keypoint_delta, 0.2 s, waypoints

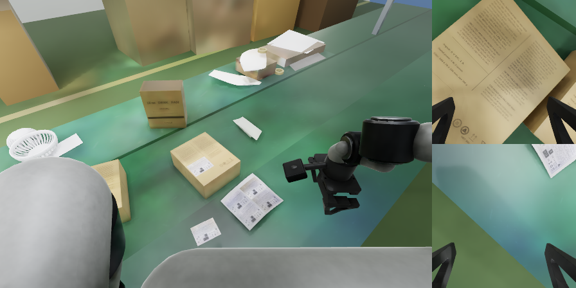R 256 459 276, 3 100 -4, 4 3 100, 89. L -542 535 232, -34 88 34, 42 -19 89, 90. Base. Camera 693, -1 71 70, 100 1 0

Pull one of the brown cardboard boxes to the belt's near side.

L496499503497501495505501501 B500500500
